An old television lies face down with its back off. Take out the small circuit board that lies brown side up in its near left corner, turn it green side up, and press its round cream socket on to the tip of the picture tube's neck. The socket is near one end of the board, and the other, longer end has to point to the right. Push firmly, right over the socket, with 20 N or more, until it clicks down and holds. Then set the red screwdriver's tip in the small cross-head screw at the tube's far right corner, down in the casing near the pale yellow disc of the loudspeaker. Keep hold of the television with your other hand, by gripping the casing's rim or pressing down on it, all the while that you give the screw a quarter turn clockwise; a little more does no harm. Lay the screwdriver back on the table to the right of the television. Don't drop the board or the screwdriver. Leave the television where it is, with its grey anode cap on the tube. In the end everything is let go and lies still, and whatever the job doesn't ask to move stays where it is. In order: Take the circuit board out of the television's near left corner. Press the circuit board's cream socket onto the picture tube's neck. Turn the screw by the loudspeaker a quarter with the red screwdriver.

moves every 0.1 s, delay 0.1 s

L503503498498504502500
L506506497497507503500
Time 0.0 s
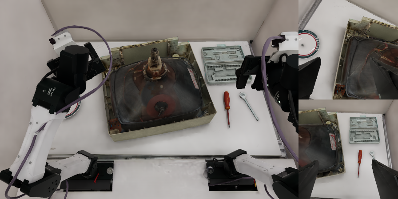C561 R576624346498536593600498503091 L441642364477546586591478536092

L512512494494514506493
L516516491492519509493
L518518489491523510490
L520518487491525511494
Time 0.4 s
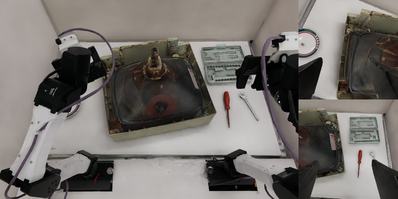C561 R576624346498536593600498503091 L444646363485550585596486526084

L519519486491525511492
L520519486491526512495
L518520486491526512492
L517520485491526512494
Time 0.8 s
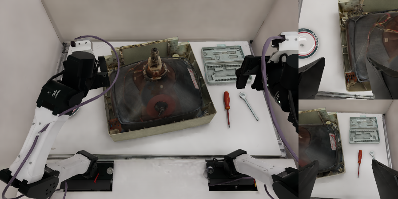C561 R576624346498536593600498503091 L450653359499559581600498502073

L516521484491526511492
L516521484491527511495
L515521483492527511492
L514522483492527511494
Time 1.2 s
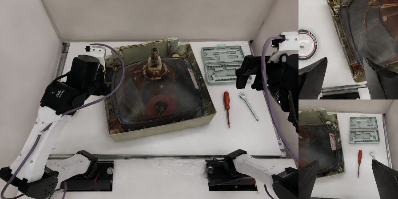C561 R576624346498536593600498503091 L453659356509566574598507482066

L513522482492528510495
L512522482491527510500
L511522482491527510500
L510523481491527510500
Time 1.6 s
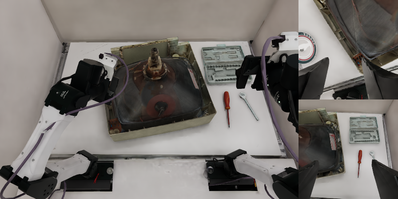C561 R576624346498536593600498503091 L456666351518574565590513459062

L510525481491528510500
L509526481490528510500
L508526482490528510500
L508526482490528510500
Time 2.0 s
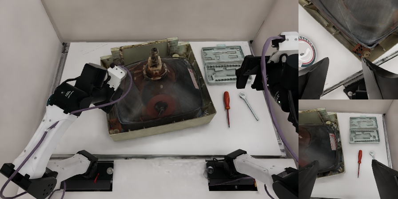C561 R576624346498536593600498503091 L458674347524582552577517438062

L507528483490528510500
L506530483489528510500
L505530485489528510500
L504531485489528510500
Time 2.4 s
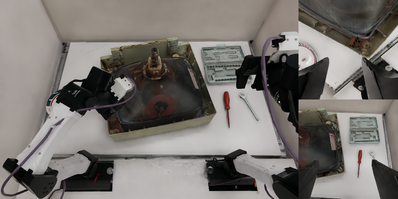C561 R576624346498536593600498503091 L459682343526589538559517421062

L504533487489528510500
L503535487489528509500
L503536490491522506500
L503534493494516503500
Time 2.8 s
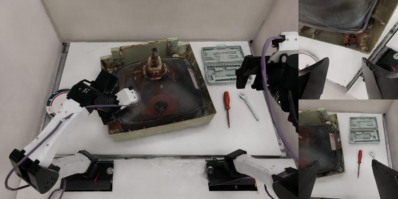C561 R576624346498536593600498503091 L459693339523595522537512408062

L505528496497510500500
L507521501500507498500
L508514503501505497500
L508511503502505497500
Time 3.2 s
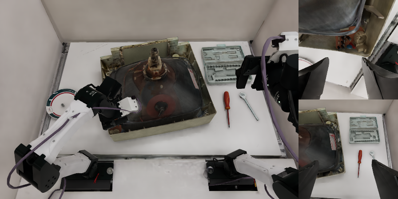C561 R576624346498536593600498503091 L458702338521596517531510406062

L508509502502504497500
L507508502501503497500
L506508501501503497500
L506507502501503497500
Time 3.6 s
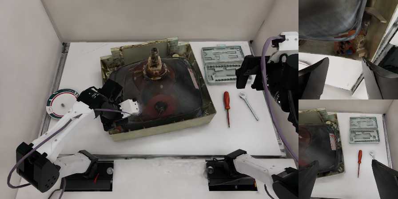C561 R576624346498536593600498503091 L459705338521596517530510405062

L505508501501503497500
L505505501501502497500
L505502500501502497500
L505500500501502497500
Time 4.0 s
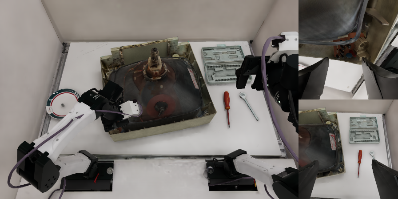C561 R576624346498536593600498503091 L459707338521596517530510405062

L505499500501502497500
L505499499500502497500
L504499499500502497500
L504499499500502497500
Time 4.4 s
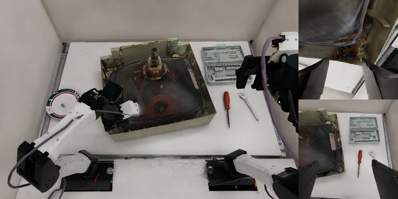C561 R576624346498536593600498503091 L459707338522596517529510405062

L503499499
L502499500
hold
hold
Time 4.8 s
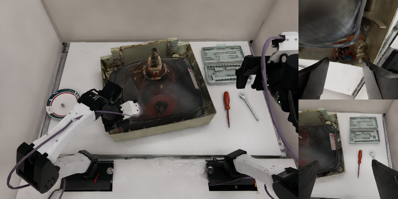C561 R576624346498536593600498503091 L460707338525595517528510404062

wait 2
L500503501501500500500
L501506501501501499500
L501510501502501498500
L502511502503502498500
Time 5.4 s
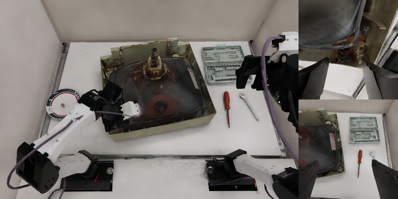C561 R576624346498536593600498503091 L460708338525595517527510404062

L502507503503501498500
L502506504503501498500
L502506504502500498500
L501505502
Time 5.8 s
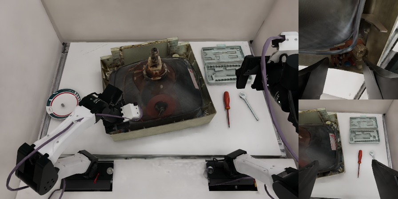C561 R576624346498537593600498503091 L461711338527595518526511404062

L501505502
L500506503
L500505502
L499505502
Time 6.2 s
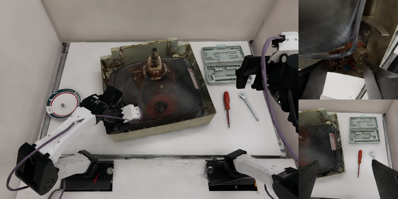C561 R576624346498537593600498503091 L461713338527594518526511404062

L500504502
L499503502
L499502501
hold
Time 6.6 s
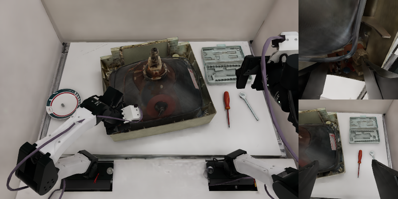C561 R576624346498537593600498503091 L461714338528594519526511404062

hold
hold
hold
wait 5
L499500501501500500460
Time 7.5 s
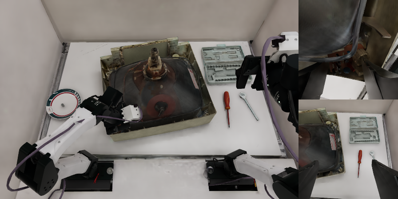C561 R576624346498537593600498503091 L461714338528594519526511404062

L499501501501500500460
L499501502501499501460
L499504500499500502460
L498506500498500503460
